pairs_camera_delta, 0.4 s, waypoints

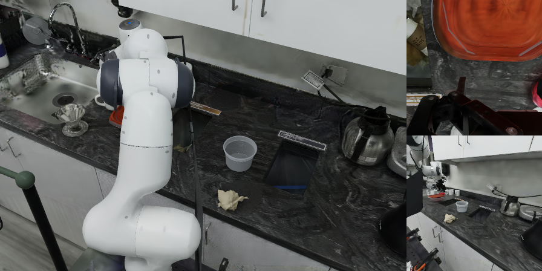R -230 -171 1483, 1 55 83, -91 -33 23, 88. Camera 986, 0 -73 -68

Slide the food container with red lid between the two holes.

position x=-13 y=-7 z=+17 rotation rx=+0.5 ry=+0.2 rz=-0.2 grip=+1
